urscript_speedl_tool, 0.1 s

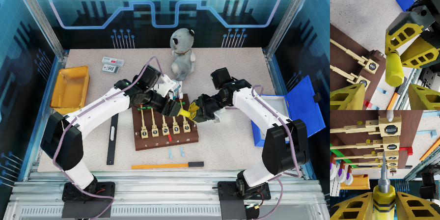R 103 795 439, -70 72 -2, 3 0 -100, 21. L 38 760 441, 73 68 2, 52 -53 -67, 43. Camera 956, 0 87 50, 100 0 0

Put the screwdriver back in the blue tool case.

speedl(in_tool([0.000, 0.000, 0.000, 0.00, 0.00, 0.00]), a=5) # right
rq_move(255) # right
speedl(in_tool([-0.004, -0.001, 0.002, 0.03, 0.01, -0.01]), a=5) # left
rq_move(135) # left
